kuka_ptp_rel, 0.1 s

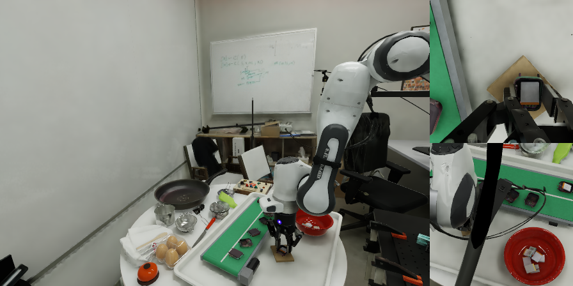R joints 7 37 0 -132 -1 169 -71, 496 57 31, 0 0 -100, -98 19 0, 35. Camera 331 745 604, 53 -81 -24, -84 -54 -4

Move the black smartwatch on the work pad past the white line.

PTP_REL {A1 -0.08, A2 -1.09, A3 0.02, A4 -0.42, A5 0.00, A6 -0.68, A7 -0.07}
GRIP(0.0)
